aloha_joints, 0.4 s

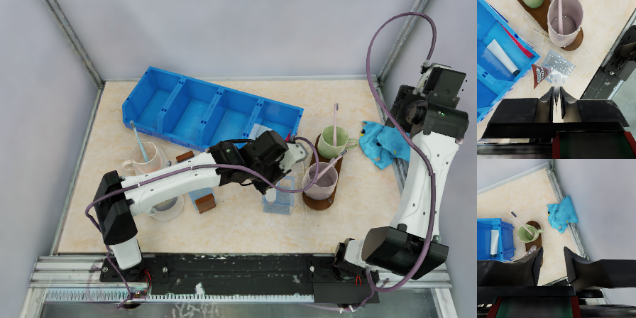R joints -22 77 93 -59 1 0, 312 -431 310, 67 -27 -69, -38 -93 0, 48. L joints -63 103 92 -42 -1 0, 206 -99 180, 28 -54 -79, -89 -45 0, 12. Camera -159 -26 964, 49 2 -87, 0 -100 -3
[-1.100, 1.790, 1.614, -0.737, -0.018, 0.000, 0.14, -0.376, 1.338, 1.617, -1.027, 0.009, 0.004, 0.56]

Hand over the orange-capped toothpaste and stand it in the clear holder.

[-1.101, 1.814, 1.590, -0.707, -0.025, -0.007, 0.00, -0.376, 1.338, 1.617, -1.027, 0.009, 0.004, 0.55]
